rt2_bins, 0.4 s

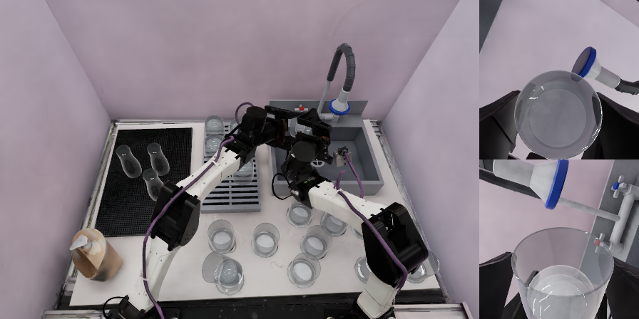R 494 -192 286, 77 -64 5, -16 -27 -95, 85. L 514 -150 262, 57 -79 -23, 48 8 87, 70. Camera -85 46 934, 57 -1 -82, 0 -100 1

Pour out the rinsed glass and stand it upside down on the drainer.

0 113 134 121 125 131 127 0 128 128 128 128 128 128 168
